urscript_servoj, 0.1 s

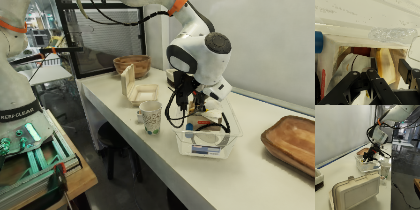R joints -36 38 -4 -103 52 130 -36, 567 -319 71, 39 42 -82, 55 60 58, 41. Camera 28 -699 410, 57 68 -46, 75 -66 -5
servoj([-0.6310, 0.6674, -0.0613, -1.7970, 0.9011, 2.2736, -0.6228])
rq_move(138)

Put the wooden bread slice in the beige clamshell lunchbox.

servoj([-0.6227, 0.6537, -0.0613, -1.8149, 0.9169, 2.2910, -0.6071])
rq_move(139)
